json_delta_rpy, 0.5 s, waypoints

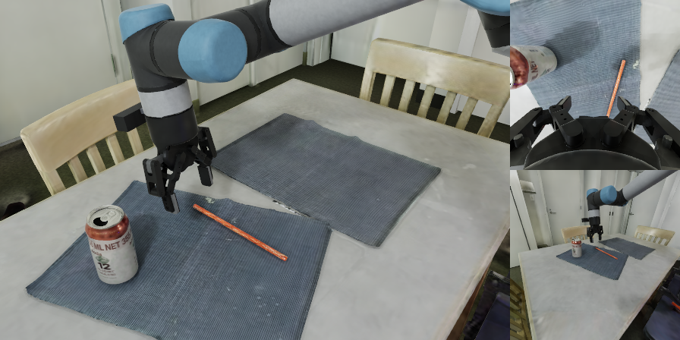R 646 111 106, -18 -2 -98, 15 -99 -1, 84. Camera 174 501 556, 54 -64 -55, -76 -65 0

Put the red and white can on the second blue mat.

{"arm": {"position": {"x": 14.6, "y": 49.9, "z": 45.5}, "rotation": {"roll": 0.9, "pitch": -10.8, "yaw": 6.6}, "grip": 1.00}}
